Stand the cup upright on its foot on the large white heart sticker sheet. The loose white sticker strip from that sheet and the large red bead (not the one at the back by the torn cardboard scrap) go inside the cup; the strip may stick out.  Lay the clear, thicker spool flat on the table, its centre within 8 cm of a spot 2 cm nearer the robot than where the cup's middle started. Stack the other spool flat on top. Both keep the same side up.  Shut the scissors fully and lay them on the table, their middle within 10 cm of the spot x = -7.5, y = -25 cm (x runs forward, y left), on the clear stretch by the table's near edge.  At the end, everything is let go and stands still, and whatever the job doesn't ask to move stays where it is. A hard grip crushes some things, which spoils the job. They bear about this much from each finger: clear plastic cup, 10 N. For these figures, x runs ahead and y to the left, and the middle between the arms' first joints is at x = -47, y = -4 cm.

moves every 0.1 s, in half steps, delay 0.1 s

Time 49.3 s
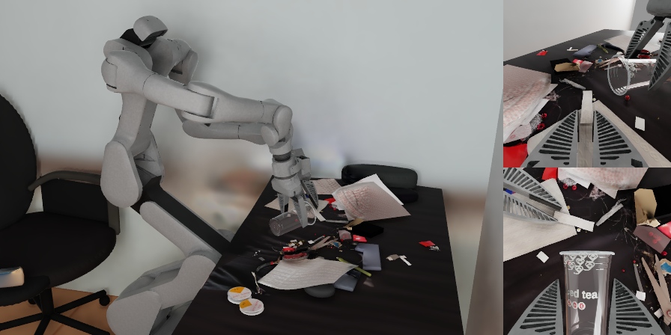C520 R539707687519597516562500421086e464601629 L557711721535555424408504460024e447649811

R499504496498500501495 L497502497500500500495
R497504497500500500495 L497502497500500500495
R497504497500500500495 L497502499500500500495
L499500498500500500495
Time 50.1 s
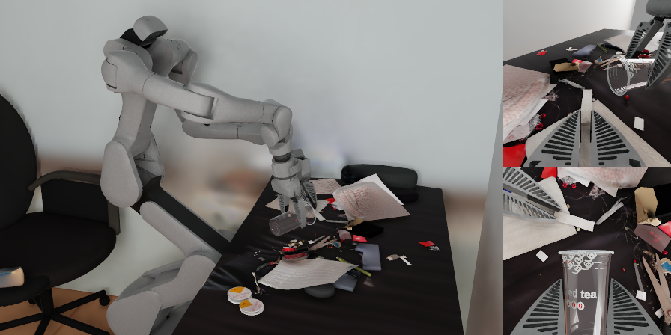C520 R539708687519597515562500421078e464601629 L557711720535555424408505461017e447649812

R500484500 L499470496
R500466500e507470495 L499460492
R501452502e508460493 L500458494
R509458501 L501474497
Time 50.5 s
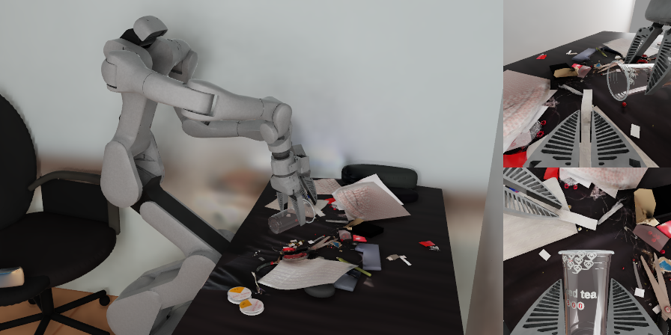C520 R538704687519597515562500422078e465599628 L557705719535555424408504461017e447648812

R504476501 L501492502
R498484501
R498484501 Le506492511
R499488503e504480501 L503498503e506492511
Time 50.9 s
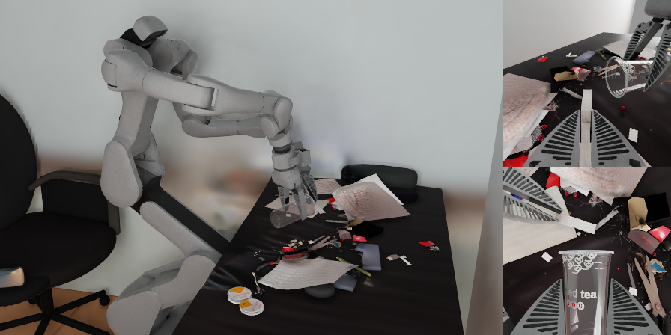C520 R539700686519597515562500421078e465596628 L557703718535554424408504461017e447648812

R499492503e504482501 L501500504
R505492507
R501494508
R499496509
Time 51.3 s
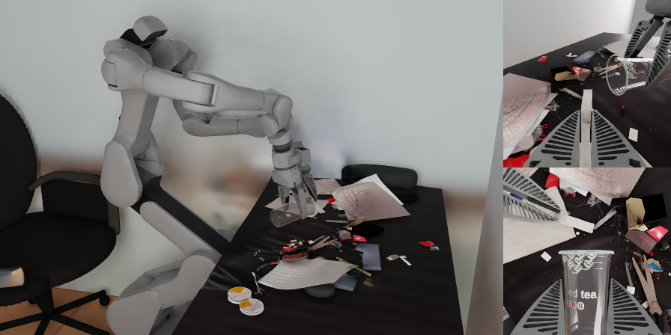C520 R539699686519597514562499421078e465594627 L557703719535555424408504461017e447647813

R500496506
R501498504
hold
hold
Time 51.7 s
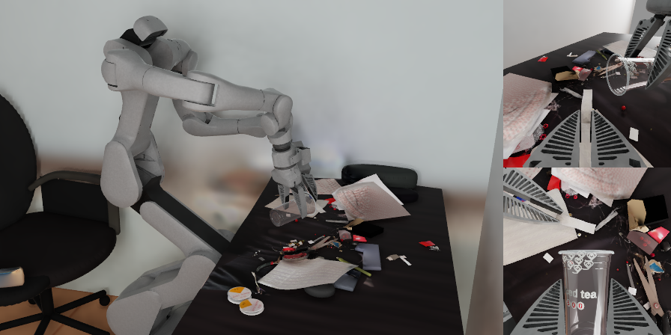C520 R539699687519597515562500421078e465593627 L557703719535555424408504461017e447647813

hold
R501498497499496498500 L495498498
R502496495500492494500 L493498498
R510492486500486487500 L485496501499496503500
R510490481498480484500 L481494500499492503500
R514486478498474477500 L475492502501492502500
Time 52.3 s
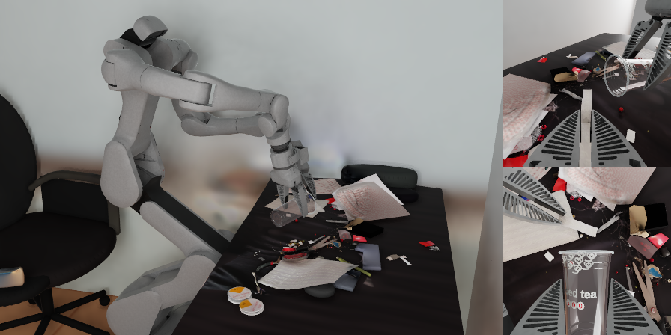C520 R539698686523596517568497427078e463592623 L555702718536554424409504459017e445648814

R515484476500472475500 L472492504501492502500
R515482476501472474500 L472492506501490502500
R515480476501470472500 L472494506501490502500
R516482479501470472500 L470492506501490502500
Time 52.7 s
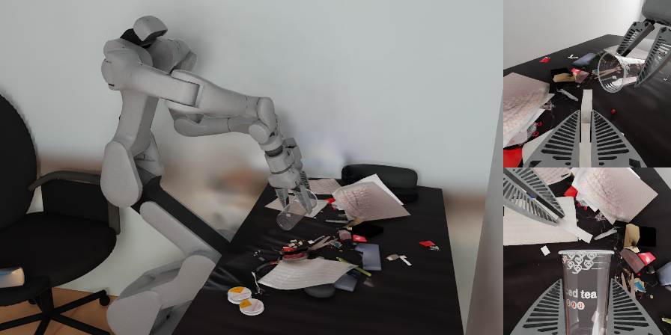C520 R542696682535591523580484442078e454591614 L550699718540555426411503454017e438648813

R517482481501470474500 L470492506501490502500
R518486485501470474500 L470492506499490503500
R519490489501470472500 L472492506499490503500
R519494493501470472500 L472492506501490502500
